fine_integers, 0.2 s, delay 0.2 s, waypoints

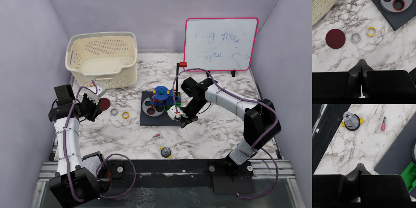R 179 -79 113, -42 52 -75, 83 54 -9, 0. L 233 297 176, 58 -46 -67, -62 -79 0, 0. Camera -168 55 940, 49 -1 -87, -1 -100 1
17930,-7869,11274,-12012,-21281,-3441,0,23347,29655,17590,25066,-8629,11099,0

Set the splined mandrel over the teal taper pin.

14586,-4818,11114,-7549,-22561,-2910,0,23342,29643,17580,25048,-8647,11082,0
